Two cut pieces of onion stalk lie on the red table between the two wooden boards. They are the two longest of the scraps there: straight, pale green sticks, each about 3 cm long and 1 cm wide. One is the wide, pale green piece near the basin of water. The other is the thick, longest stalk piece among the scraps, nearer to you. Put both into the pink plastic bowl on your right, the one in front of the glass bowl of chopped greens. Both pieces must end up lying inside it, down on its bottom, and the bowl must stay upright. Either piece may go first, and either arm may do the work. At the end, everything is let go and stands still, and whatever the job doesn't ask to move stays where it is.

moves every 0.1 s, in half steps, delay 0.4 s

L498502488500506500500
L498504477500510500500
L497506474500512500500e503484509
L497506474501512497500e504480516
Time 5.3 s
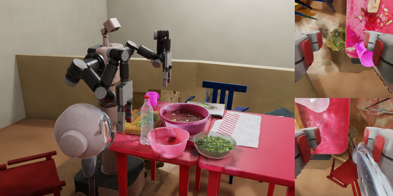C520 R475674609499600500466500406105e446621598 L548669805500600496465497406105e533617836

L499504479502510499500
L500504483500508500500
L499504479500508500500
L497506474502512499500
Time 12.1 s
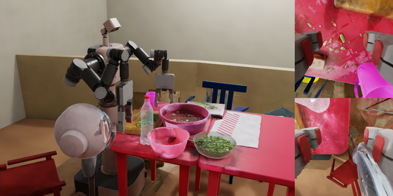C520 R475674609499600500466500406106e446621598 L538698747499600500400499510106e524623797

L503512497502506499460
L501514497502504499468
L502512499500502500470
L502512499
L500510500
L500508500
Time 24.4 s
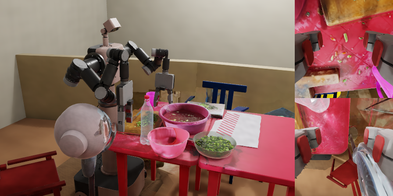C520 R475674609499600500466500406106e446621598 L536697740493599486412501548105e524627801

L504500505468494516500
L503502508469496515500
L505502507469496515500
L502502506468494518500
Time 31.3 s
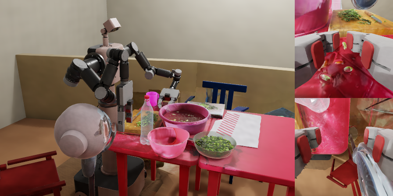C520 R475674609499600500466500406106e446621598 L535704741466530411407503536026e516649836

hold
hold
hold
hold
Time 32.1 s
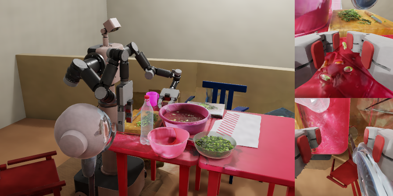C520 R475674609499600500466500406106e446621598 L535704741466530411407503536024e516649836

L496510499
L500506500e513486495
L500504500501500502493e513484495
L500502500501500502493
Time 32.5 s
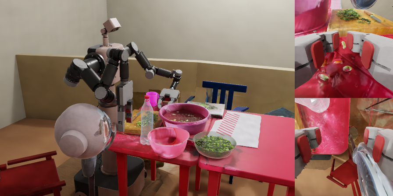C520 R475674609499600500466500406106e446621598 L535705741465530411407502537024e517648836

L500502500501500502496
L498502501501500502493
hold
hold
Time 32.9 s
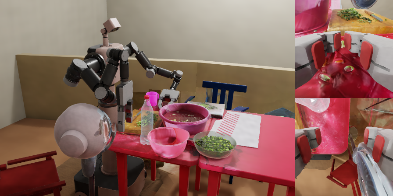C520 R475674609499600500466500406106e446621598 L535705740466530411407503537018e519646835

hold
hold
hold
hold
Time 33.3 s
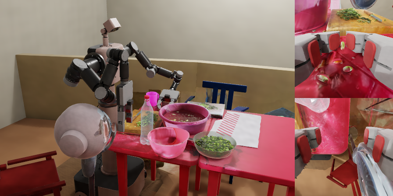C520 R475674609499600500466500406106e446621598 L535705740465529411407502537012e519645834

hold
L500500500
L500492500
L500484500
L500486500
L500486500
L504482505
L508478505
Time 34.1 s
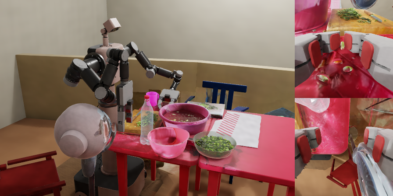C520 R475674609499600500466500406106e446621598 L534705740465530411407501537012e518647835

L511478507
L513476506
L510482503
L508482504
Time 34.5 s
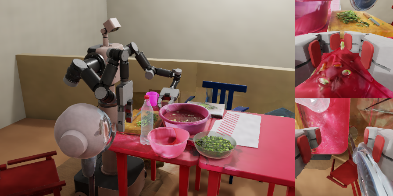C520 R475674609499600500466500406106e446621598 L534702741465530412407501537012e516649836

L508476505
L505484502
L502496499
L500498500
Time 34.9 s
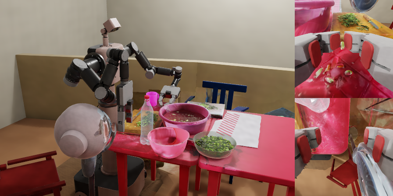C520 R475674609499600500466500406106e446621598 L536698742464530412407501537012e517648837

hold
hold
hold
hold
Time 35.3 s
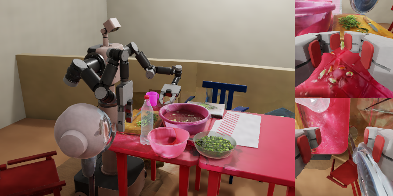C520 R475674609499600500466500406106e446621598 L537695742465530412407501537012e517648837

L498500488500502500500e504496494
L486500456504508499500e517486481
L475504426507514495500e526476467
L466508417509518495500e532466454
L468510431511516494500e529466457
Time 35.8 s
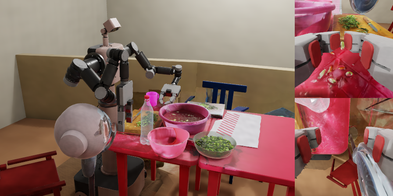C520 R475674609499600500466500406106e446621598 L537695742464530412407501538012e517648837

L480508456509510495500e516478473
L490504484e507492489
hold
hold
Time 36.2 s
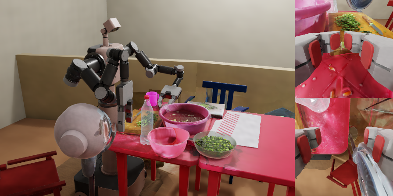C520 R475674609499600500466500406106e446621598 L532696728457536417412501547012e522643831

hold
hold
L500508500
L500516500
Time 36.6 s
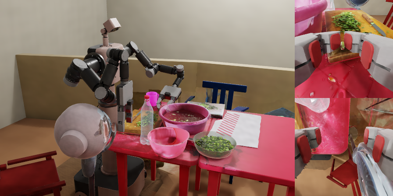C520 R475674609499600500466500406106e446621598 L530697724455539420413501549012e524641828

L500508500500500500511
L503500501500500500511
L501498504500500500509
L501498504500500500506
L501500504500500500507
L503498503500500500510
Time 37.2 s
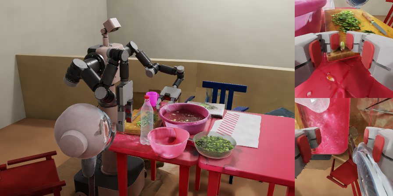C520 R475674609499600500466500406106e446621598 L530699724455539420413501549021e524640827

L503490501
L500482500
L494484506
L490488512
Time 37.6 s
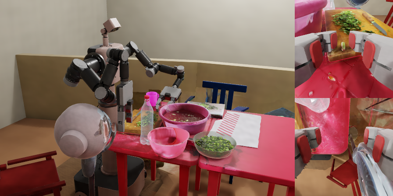C520 R475674609499600500466500406106e446621598 L530698724455539420413501549034e524640827

L490488514
L490488512
L488488513500500500540
L488488513500500500540
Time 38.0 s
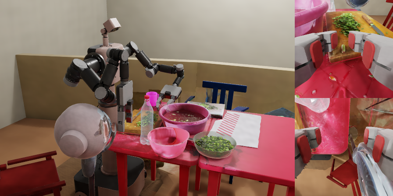C520 R475674609499600500466500406106e446621598 L530695725455539419413501549032e523642830

L494494506500500500540
L499500503500500500533
L500500500500500500513
hold
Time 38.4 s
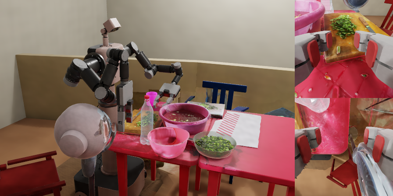C520 R475674609499600500466500406106e446621598 L528692728455539420413501549067e521645834

hold
hold
L506498511507500495500
L514498521516498492500
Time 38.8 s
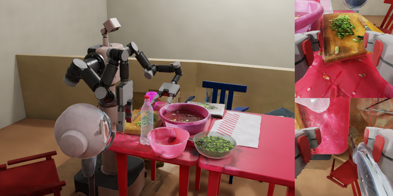C520 R475674609499600500466500406106e446621598 L527692728455539420413501549105e520645836

L516496522517496489500
L511498517512498491500
L512500517514498493500
L519500518520496491500
L521496518519498489500
L512496510510500492500
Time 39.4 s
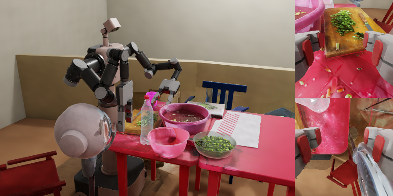C520 R475674609499600500466500406106e446621598 L529690732458549423412501548105e521644840

L515500507512498491500
L521502511518496491500
L524498513519498489500
L515498507512498493500
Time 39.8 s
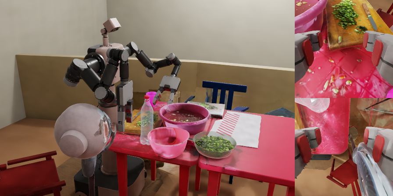C520 R475674609499600500466500406106e446621598 L533690735464560429411500546105e524640841

L516498503511498494500
L524502506518498491500
L527502505519498489500
L518500502512498491500
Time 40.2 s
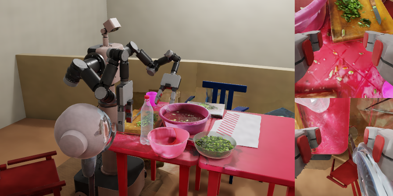C520 R475674609499600500466500406106e446621598 L537690738469571436410500544105e527636839

L517500500511498494500
L523504500516498492500
L527502499518498491500
L521500499512498493500
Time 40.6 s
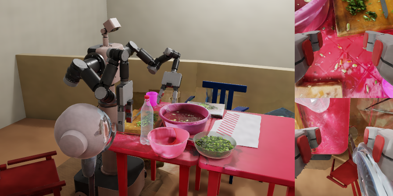C520 R475674609499600500466500406106e446621598 L542691739475580445409501542105e530630835

L520500497511498494500
L522504496512498493500
L519502495512498493500
L516502496511498494500
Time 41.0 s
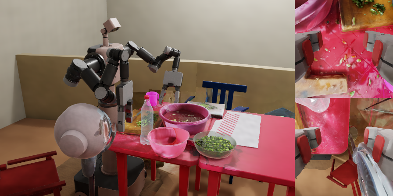C520 R475674609499600500466500406106e446621598 L547691739481587454409501541105e532625829

L516502496509500495500
L514502497509500495500
L513502495507498495500
L511502496505498496500
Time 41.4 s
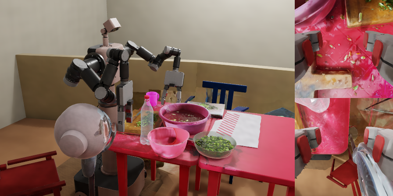C520 R475674609499600500466500406106e446621598 L551692738485591462408501539105e533620822

L509502497506500498500
L509502497506500498500e494498472
L508500497e493504475
L504500494502500499500
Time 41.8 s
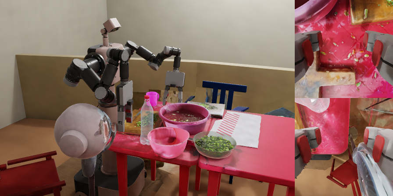C520 R475674609499600500466500406106e446621598 L554693738489594467408502538105e533617817

L505502496504500499500
L506502498503498497500
L506500498503498497500
L506500498
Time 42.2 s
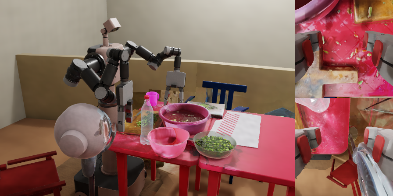C520 R475674609499600500466500406106e446621598 L556694738490595470407502538105e532616813

L506500498502500499500
L504502499e493500479
L504500499504500499500e493502479
L503500497
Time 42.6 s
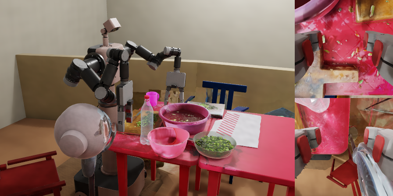C520 R475674609499600500466500406106e446621598 L557694737492596473407503537105e532615810

L503500497
L504502499502500499500
L504502499
L503500497504500499500
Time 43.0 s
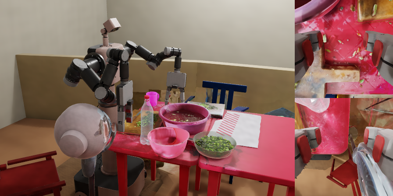C520 R475674609499600500466500406106e446621598 L558694737493596475407503537105e531614807

L506500498e491500482
L504500499e493506488
hold
hold
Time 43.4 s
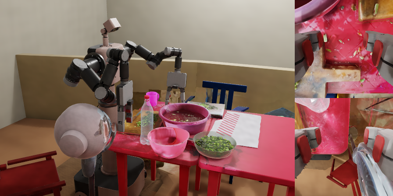C520 R475674609499600500466500406106e446621598 L559695737493597476407502537105e530613806

hold
hold
R502500506e500500500
R506502521503504501500e503496501
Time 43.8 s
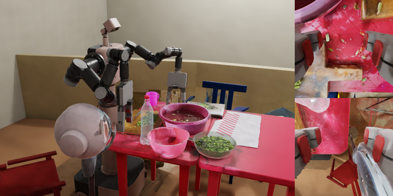C520 R475674609499600500466500406106e446621598 L560695737494597477407503537106e529613803

R508502540507508502500e505494502
R508502559510512503500e508492505
R506502576513516506500e511488507
R501502591514520510500e513484506
R494502600514522514500e515482507
R486500607514524516500e516482509
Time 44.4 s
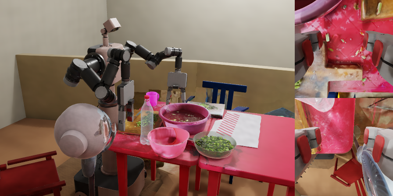C520 R476675616498600504462503408106e447620598 L560695737494597477407503537106e529613803

R476498611514528521500e514482510
R467496610513530525500e515482512
R462492605511532526500e515482512
R460488600508532527500e514482510
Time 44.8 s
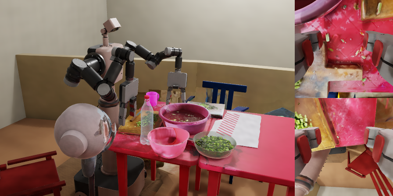C520 R475675637491598516446509416106e450616600 L560695737494597477407503537106e529613803

R458488590506532528500e513480512
R461488580504530528500e510484511
R465488568501526527500e510484511
R470488553501520521500e507488508
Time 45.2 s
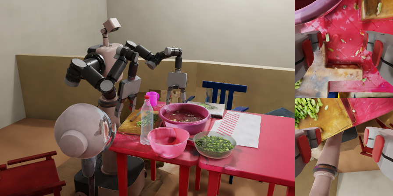C520 R468674662478593529426504433106e453613602 L560695737494597477407503537106e529613803

R478490538501516515500e504492505
R489494521499510509500e503496503
R496498506e503498503
hold
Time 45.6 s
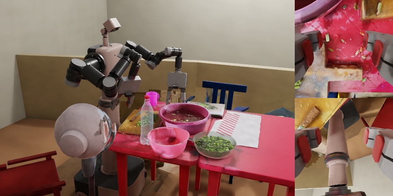C520 R460671678467587537414489451106e455609604 L560695737494597477407503537106e529613803

hold
hold
hold
R501502502e501502502
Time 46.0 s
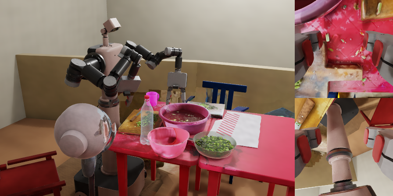C520 R458670683465585539412484456106e456608605 L560695737494597477407503537106e529613803

R503504508501504502500e501506502
R505506515501508504500e501512504
R508508523501512504500e503520508
R509510531500516506500e503526509
R509512537501520508500e502530512
R510514545503522509500e500536513
R512514551505526513500e499540515
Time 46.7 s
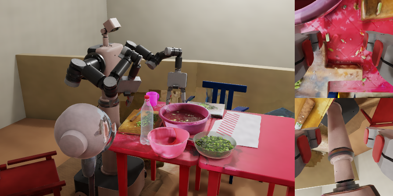C520 R458671685465584541410482460106e456610606 L560695737494597477407503537106e529613803

R516512556505530515500e498544518
R516512562506532517500e497548522
R518510566505534519500e496552525
R520508572506536521500e493554528
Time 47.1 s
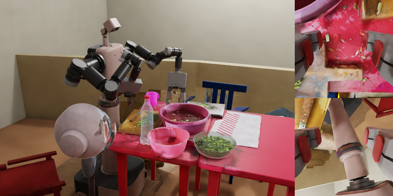C520 R461673693467581548406476475106e456617608 L560695737494597477407503537106e529613803

R521504575509540524500e489558529
R523500575510542528500e484560531
R525498576512542532500e483558534
R530494576512544534500e479558537
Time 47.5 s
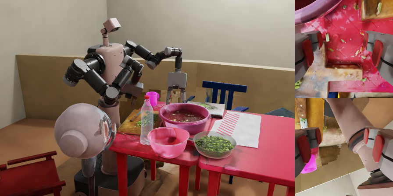C520 R465676707470575559407463499106e456628613 L560695737494597477407503537106e529613803

R533490573512546538500e474558539
R534488571513546542500e471556543
R539486567516546543500e466554542
R543484561516546545500e463552543
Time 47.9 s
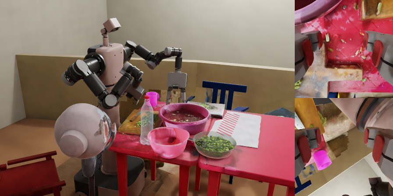C520 R471676724477563574422443525106e452640619 L560695737494597477407503537106e529613803

R547484553517546547500e459548547
R551482546520546550500e456546548
R552486537521544552500e454542549
R554490527521544552500e454536549
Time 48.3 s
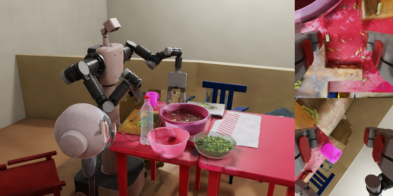C520 R480673739488549586458419540106e445652628 L560695737494597477407503537106e529613803

R556492520522544554500e451532547
R557498511522542556500e452528549
R558504500524540555500e452522549
R555508493524540553500e449520546
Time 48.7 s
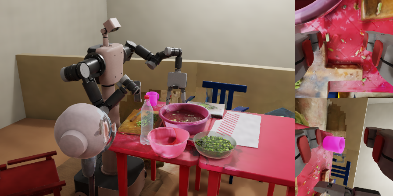C520 R492669747504534594507406534106e436662638 L560695737494597477407503537106e529613803

R552514485523538551500e449516546
R548520480525536551500e450510544
R544526475524536549500e451508541
R538532471523534545500e453504540
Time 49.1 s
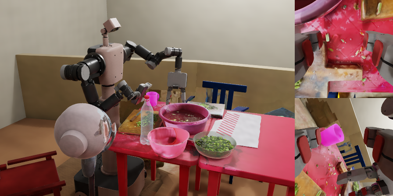C520 R505669749524523594553416507106e425668649 L560695737494597477407503537106e529613803

R533534469522532543500e459500538
R528536466521530541500e462498535
R522538467520528537500e467496531
R518538468519524534500e470496528
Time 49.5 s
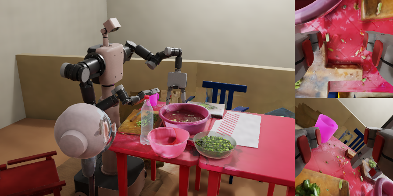C520 R516674744542519589579444475106e415670658 L560695737494597477407503537106e529613803

R513536470515522529500e475494524
R509532473513520525500e476494521
R506528476512516521500e483494517
R506522481510512516500e488496513
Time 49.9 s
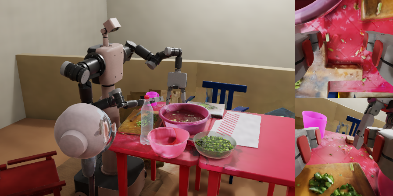C520 R522682736555520581583475450106e407670665 L560695737494597477407503537106e529613803

R502516487506508511500e491496510
R501508491502506506500e494498506
Re497500503
hold
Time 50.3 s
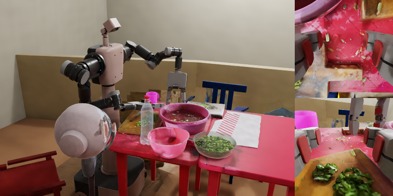C520 R524688730562523575578495437106e402669669 L560695737494597477407503537106e529613803

hold
hold
hold
R508504497501502504460
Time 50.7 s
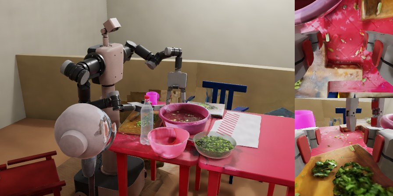C520 R524690729564524573575499434106e401668671 L560695737494597477407503537106e529613803

R515508495502504506460
R511506496501502504460e503512467
R509506497501500502463e501518451
R508512497
R509510497
R508506497e502510463
